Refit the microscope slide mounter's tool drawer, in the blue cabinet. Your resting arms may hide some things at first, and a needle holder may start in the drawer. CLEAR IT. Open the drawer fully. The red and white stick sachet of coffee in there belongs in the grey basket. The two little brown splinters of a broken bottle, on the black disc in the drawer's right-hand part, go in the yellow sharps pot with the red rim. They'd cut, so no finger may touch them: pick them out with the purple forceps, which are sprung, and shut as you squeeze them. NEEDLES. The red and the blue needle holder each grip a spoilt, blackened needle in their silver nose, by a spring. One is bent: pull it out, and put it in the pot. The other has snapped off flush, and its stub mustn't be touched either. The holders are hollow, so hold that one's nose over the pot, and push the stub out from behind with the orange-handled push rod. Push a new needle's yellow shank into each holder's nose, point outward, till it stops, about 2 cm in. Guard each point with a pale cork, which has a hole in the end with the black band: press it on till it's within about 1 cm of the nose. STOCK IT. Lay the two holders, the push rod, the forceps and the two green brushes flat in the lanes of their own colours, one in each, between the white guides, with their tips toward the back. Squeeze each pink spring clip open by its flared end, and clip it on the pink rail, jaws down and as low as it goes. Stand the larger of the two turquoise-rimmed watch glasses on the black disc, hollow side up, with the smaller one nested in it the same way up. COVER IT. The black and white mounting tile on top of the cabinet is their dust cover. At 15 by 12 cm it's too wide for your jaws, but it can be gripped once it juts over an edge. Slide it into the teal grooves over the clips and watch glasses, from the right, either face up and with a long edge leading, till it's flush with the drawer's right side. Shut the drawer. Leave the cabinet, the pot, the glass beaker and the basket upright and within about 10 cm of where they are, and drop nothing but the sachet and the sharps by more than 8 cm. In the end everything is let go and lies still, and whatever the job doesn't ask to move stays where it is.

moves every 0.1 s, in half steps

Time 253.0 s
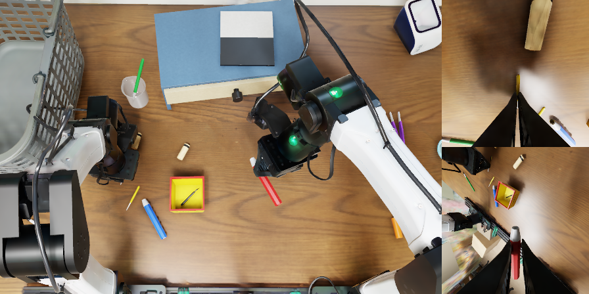C570 R520676302451585481575552540014 L445723313499600498599501484004

R499502498478498538490 L551428542534552490497
R496498497480498541490 L576424579557576484497
R492490498489496534490 L595430587567594481497
R492488498497496523490 L606444562562602484497
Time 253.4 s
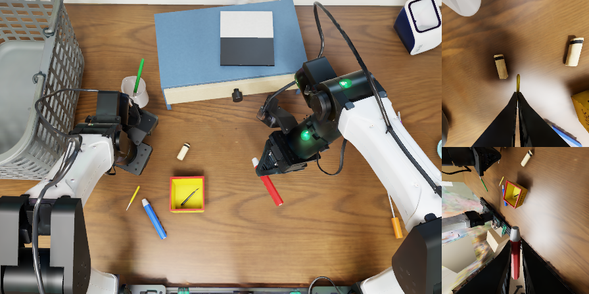C570 R520677302439575473567567533014 L455716323507597524588505453004

R494490497501494513490 L612442548563604490497
R497494499502496508490 L614434539567606492497
R500498500501498506490 L615422529570604498497
L615416521573604500497
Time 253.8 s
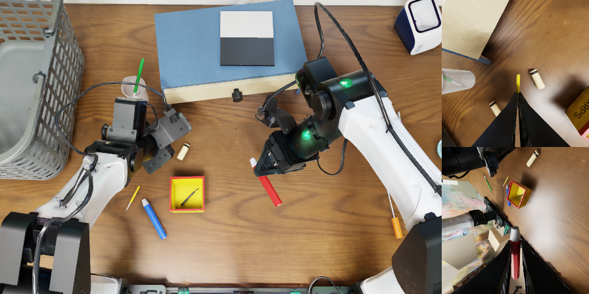C570 R520677302436572472564569534014 L472710330527584547556526421004

L614410507575602504497
L613406496578600504497
L610400484584596506497
L608398472587594508497
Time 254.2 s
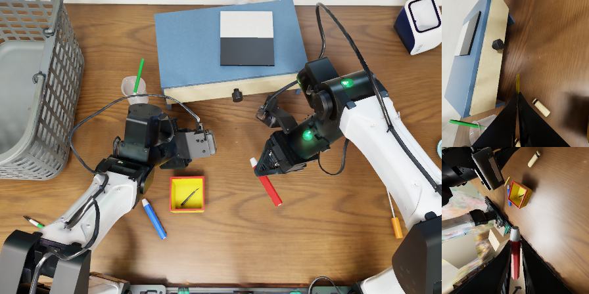C570 R520677302436571472563570534014 L488699330551563559516560422004

L602396457590590509497
L597394448593586510497
L583402444586576509497
L571412442580566508497
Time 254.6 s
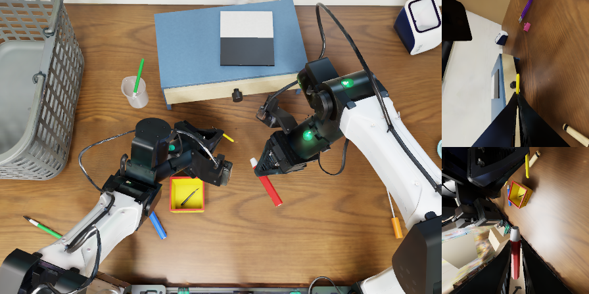C570 R520677302436571472563570534014 L502687324572540557487588455004

L554426449567552506497
L543436453556542505497
L526450469539530504497
L516458480526520501497
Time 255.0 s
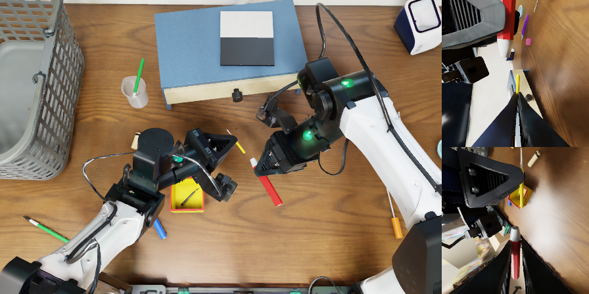C570 R520677302436571472563570534014 L507683319581530551478595478004

L509464488518512499497
L508464489514510497497
L507464492513508495497
L507466492511508496497
